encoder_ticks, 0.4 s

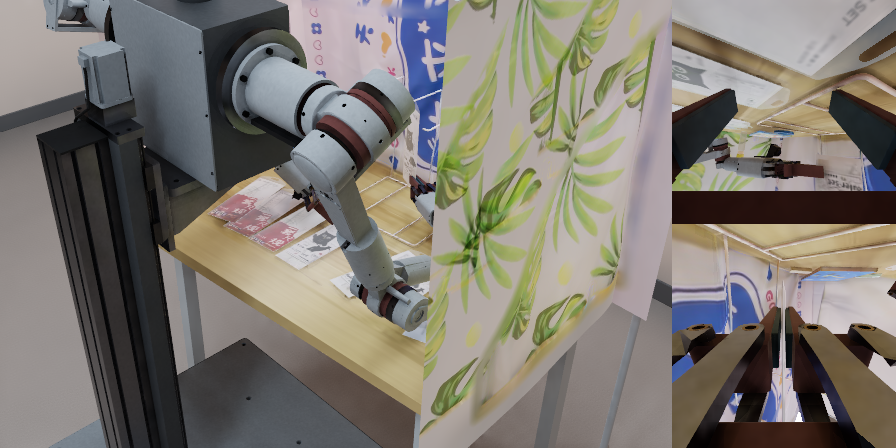R joints 117 -96 -91 -42 91 60 69, 579 26 92, 41 91 -9, -91 41 0, 3. L joints -74 -94 108 -115 -28 68 -136, 427 125 16, 35 -66 -66, 84 54 -9, 78. Camera -716 -1126 1104, 56 62 -55, 74 -67 0
3380,961,1011,1570,3081,2735,2834,3,1200,980,3279,741,1732,2822,499,78

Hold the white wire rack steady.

3388,960,1012,1581,3083,2735,2829,0,1200,980,3279,741,1732,2822,499,78
